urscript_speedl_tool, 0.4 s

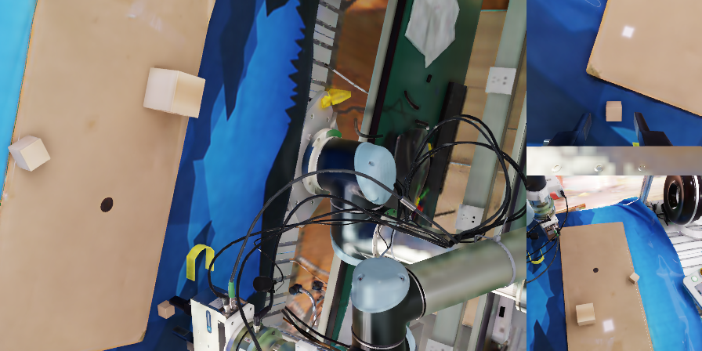R 563 619 -521, 0 100 0, -3 0 100, 51. Camera 656, 75 58 -32, 61 -79 0

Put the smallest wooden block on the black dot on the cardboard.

speedl(in_tool([0.002, 0.000, 0.036, 0.00, 0.00, 0.00]), a=5)
rq_move(149)
